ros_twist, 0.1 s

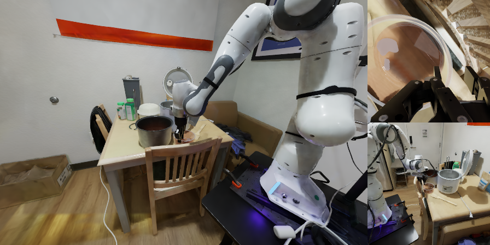R 490 162 80, 5 -9 -99, -50 86 -10, 37. Camera 16 574 481, 67 -61 -42, -65 -76 5

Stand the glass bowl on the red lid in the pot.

twist: {linear: {x: 0.000, y: -0.002, z: -0.036}, angular: {x: 0.00, y: 0.00, z: 0.00}}
gripper: {position: 0.038}
